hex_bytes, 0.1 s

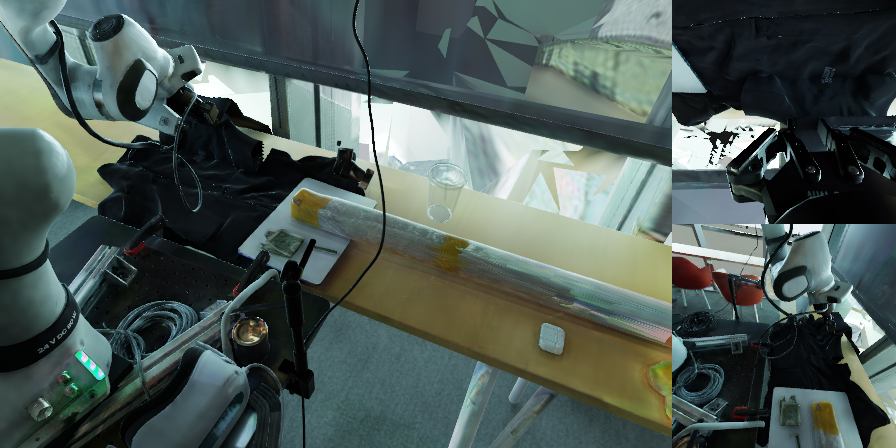R -308 582 1013, 26 82 51, -89 0 45, 40. Camera 745, 0 67 74, 100 0 0

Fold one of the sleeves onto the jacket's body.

838802803800800800FFF
